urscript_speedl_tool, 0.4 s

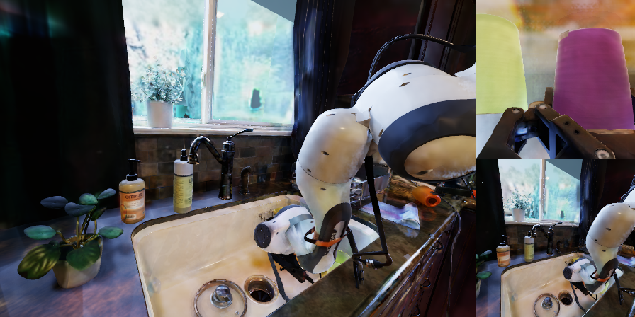R 341 469 683, 73 43 54, -60 1 80, 73. Camera 324, 1 20 98, 100 -7 0

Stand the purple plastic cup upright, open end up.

speedl(in_tool([0.018, 0.000, 0.008, 0.00, 0.00, 0.00]), a=5)
rq_move(158)
